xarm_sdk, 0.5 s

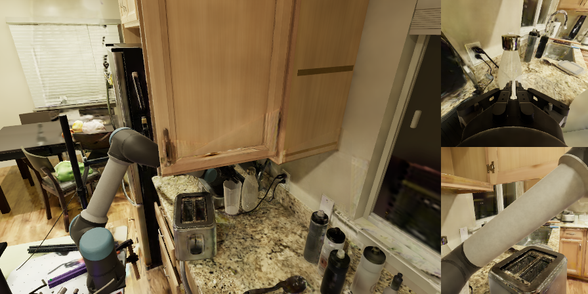R 696 151 190, 48 -74 -47, -82 -57 6, 8. Camera 127 -846 919, 39 82 -42, 90 -43 0
arm.set_servo_cartesian([695.6, 150.6, 190.1, 172.2, -61.7, -48.2])
arm.set_gripper_position(82)

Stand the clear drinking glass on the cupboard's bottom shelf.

arm.set_servo_cartesian([695.8, 150.8, 207.2, 173.2, -61.9, -49.1])
arm.set_gripper_position(2)
